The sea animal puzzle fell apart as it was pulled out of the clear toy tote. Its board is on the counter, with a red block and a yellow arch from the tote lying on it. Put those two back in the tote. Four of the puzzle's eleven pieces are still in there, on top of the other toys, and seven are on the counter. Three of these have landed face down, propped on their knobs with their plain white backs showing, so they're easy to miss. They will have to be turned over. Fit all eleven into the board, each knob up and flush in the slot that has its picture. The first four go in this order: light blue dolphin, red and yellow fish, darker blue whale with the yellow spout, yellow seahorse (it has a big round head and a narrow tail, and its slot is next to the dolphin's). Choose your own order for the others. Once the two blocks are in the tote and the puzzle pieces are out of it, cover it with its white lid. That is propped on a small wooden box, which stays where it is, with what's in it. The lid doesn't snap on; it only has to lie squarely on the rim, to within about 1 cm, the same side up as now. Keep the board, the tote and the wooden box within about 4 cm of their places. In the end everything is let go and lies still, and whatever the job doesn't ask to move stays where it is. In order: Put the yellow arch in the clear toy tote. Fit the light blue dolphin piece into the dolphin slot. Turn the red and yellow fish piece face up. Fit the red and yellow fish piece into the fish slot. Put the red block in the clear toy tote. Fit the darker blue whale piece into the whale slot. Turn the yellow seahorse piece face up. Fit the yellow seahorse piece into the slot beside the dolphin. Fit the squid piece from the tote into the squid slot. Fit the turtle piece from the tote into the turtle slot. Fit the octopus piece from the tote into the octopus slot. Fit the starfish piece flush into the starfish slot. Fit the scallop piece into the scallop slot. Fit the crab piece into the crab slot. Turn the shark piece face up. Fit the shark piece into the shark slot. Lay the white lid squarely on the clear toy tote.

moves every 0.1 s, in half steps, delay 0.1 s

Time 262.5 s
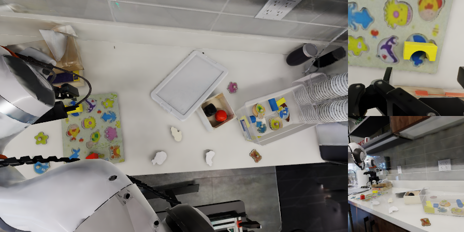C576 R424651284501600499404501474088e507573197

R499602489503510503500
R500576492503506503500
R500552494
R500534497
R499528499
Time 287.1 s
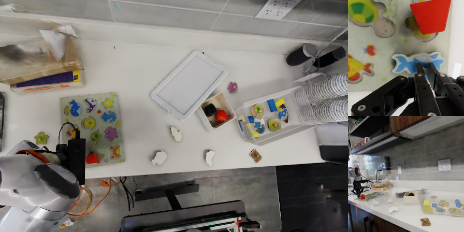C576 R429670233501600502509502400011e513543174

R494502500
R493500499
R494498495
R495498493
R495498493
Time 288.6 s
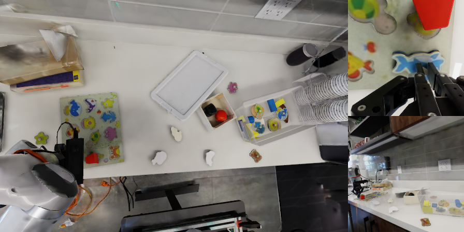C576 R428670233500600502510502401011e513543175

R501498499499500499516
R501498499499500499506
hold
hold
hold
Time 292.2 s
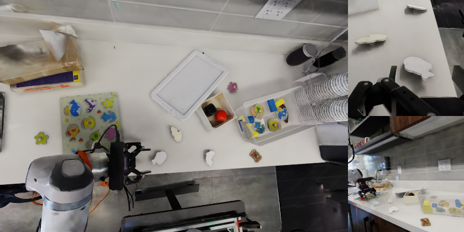C576 R504660233586551504505500400076e512543174

hold
hold
hold
hold
R499504501
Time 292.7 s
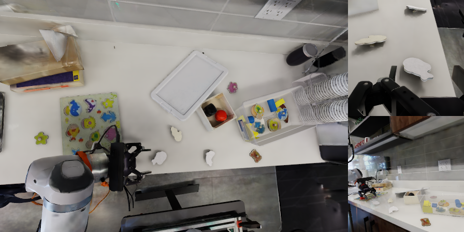C576 R504659232585552504505500400076e513542173

R499504501
hold
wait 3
R511512502
R523524504
R543540506
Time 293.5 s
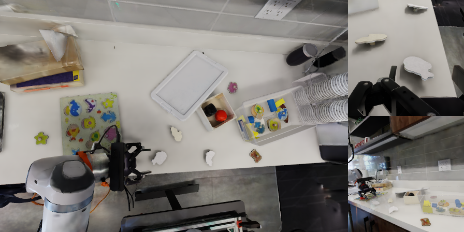C576 R504660233585553505505500400076e513542173

R556552507
R554552506
R547546504
R537538504
R529530504
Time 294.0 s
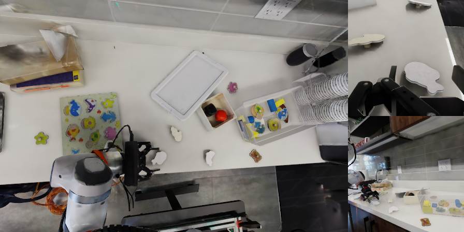C576 R513667233585553505506500400076e514542175

R516522503
R509514502
R503510503
R500508503
R499508504
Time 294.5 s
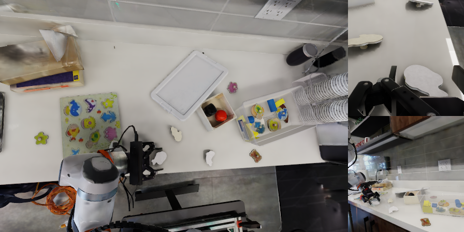C576 R516670233585553505506500400076e515542176

R499508504
R499508504
R499508504
R497506503500500500460
R496502504500500500460
R495500503500500500460
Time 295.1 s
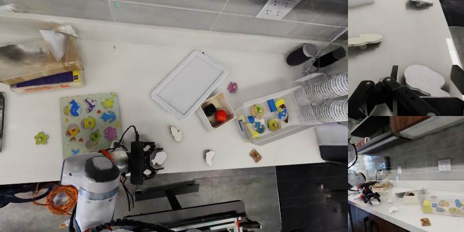C576 R517671233585553505505500400068e514543176

R495498503500500500460
R496498502500500500460
R500498500500500500460
R501498499500500500460
R501498499500500500460
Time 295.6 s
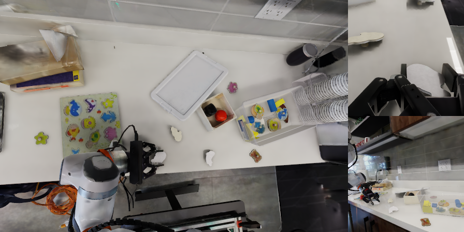C576 R516671234585553505506500400051e515542176

hold
R501482499
R501464499
R493444505499502516490
R488422508497504530490
R480422514496506553490
R472432513493508571490
R474448509495510581490
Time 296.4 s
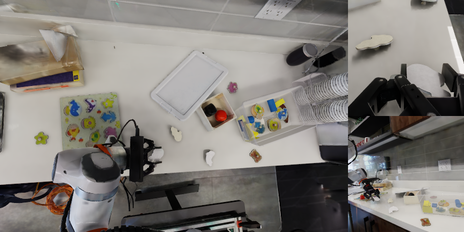C576 R512663238577564504503502400051e521538173

R475460504496510585490
R472472502498508587490
R467478500501508586490
R466484502502508585490
R468486503505508585490
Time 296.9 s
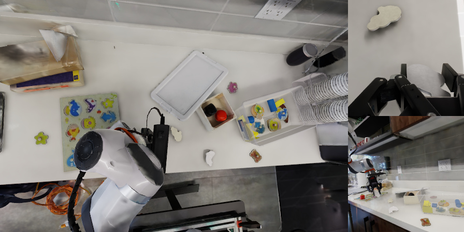C576 R505658244534594498495500400051e538528164

R468490506506508583490
R468492509509508583490
R470496513513508581490
R471498514514508574490
R485498511513506555490
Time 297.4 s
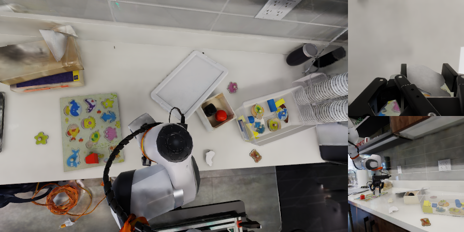C576 R496658248480598500487497401051e545525160

R485502514516506554490
R483506517514506556490
R485508516514506547490
R488520519514506547490
R483526519513506552490
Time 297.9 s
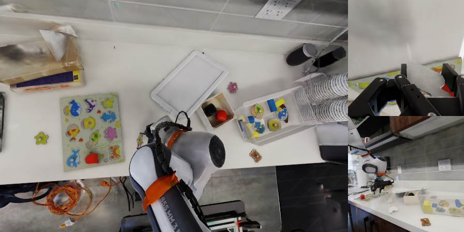C576 R492658251448585508482499402051e545526162

R480540520513504549490
R486554525512504540490
R491554525510502525490
R494550522506500514490
R495530517505498507490
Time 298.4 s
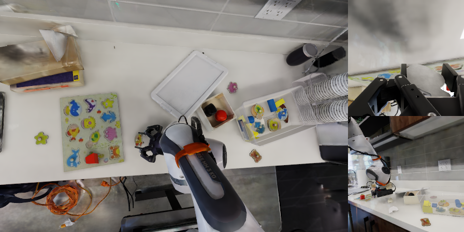C576 R489666252429569514479498402051e543530171

R495512514506500505490
R496500513506500505490
R499494510506500505490
R502494507504500504490
R502496507
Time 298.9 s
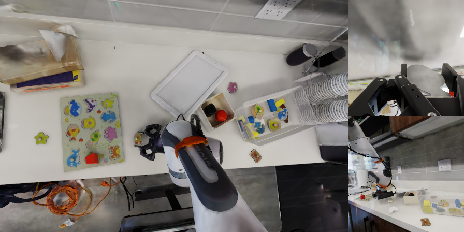C576 R488670253428568513480498402051e541532175

R503496505
R503498503
R501500501501500501522
R499500499500500500522
R497502497500500500522
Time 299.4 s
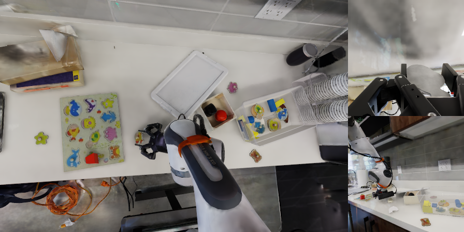C576 R489669255427567515480500402055e542532176

R497502497499500499514
R498502496
hold
hold
hold
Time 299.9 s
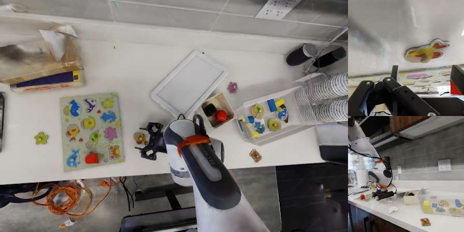C576 R488669254427566515480500402073e542532175

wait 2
R510486498
R514470496
R518460495498500490500
R519448493496500483500
R516448491494500462487
R513450488493500445487
